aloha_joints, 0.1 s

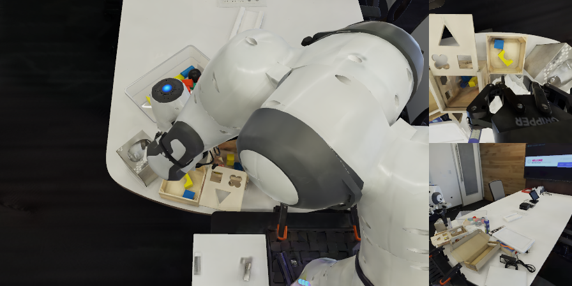R joints 48 30 -3 -129 0 160 57, 378 382 154, 1 0 -100, 22 98 0, 50. Camera -10 293 1008, 45 -2 -89, -1 -100 1
[0.840, 0.531, -0.047, -2.248, 0.004, 2.794, 0.997, 0.57]

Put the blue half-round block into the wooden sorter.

[0.860, 0.514, -0.043, -2.282, 0.018, 2.796, 1.033, 0.56]
